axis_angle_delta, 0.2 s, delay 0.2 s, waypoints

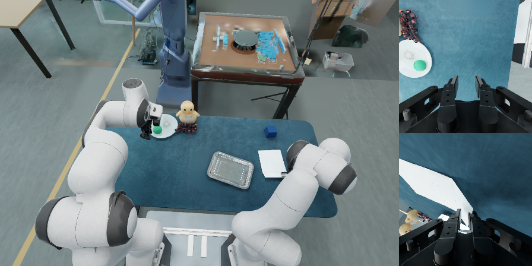R 388 -501 43, 21 76 -62, -91 -8 -41, 14. L 447 251 337, -1 0 -100, -100 2 1, 30. Camera -128 0 1212, 56 0 -83, 3 -100 2

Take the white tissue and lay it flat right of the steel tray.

right position: -1.2 -2.1 1.9; rotation: -0.20 0.87 0.45 0.3; gripper: 4.7
left position: 0.0 0.0 0.0; rotation: 0.35 -0.55 -0.76 0.4; gripper: 3.0
